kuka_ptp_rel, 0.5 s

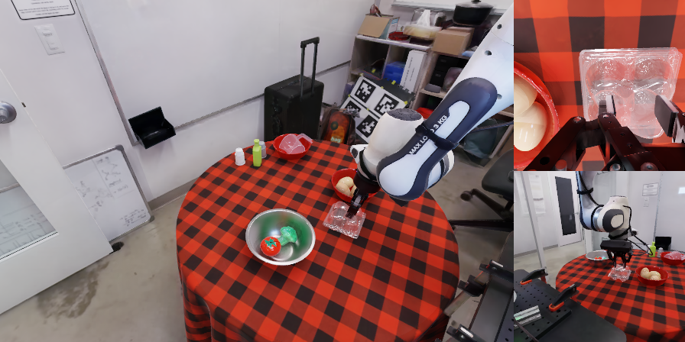R joints -22 36 8 -131 -9 175 -20, 534 -93 79, 15 4 -99, -23 97 1, 44. Camera 305 489 699, 58 -52 -63, -68 -73 -4

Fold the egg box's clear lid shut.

PTP_REL {A1 0.55, A2 0.58, A3 -0.70, A4 -0.21, A5 -0.32, A6 0.75, A7 0.28}
GRIP(44.1)
